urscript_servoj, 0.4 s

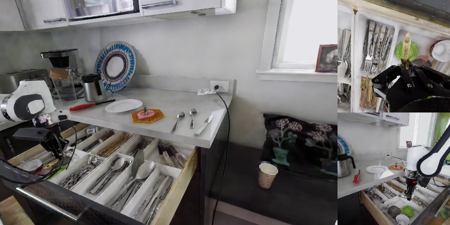R joints 17 -5 16 -159 3 155 5, 323 204 -68, 0 0 -100, -42 91 0, 12. Camera 99 -603 399, 72 57 -39, 60 -80 -6
servoj([0.2978, -0.0927, 0.2750, -2.7809, 0.0449, 2.7046, 0.0910])
rq_move(220)

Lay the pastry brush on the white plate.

servoj([0.2820, -0.1897, 0.2640, -2.6894, 0.0762, 2.5160, 0.1079])
rq_move(255)
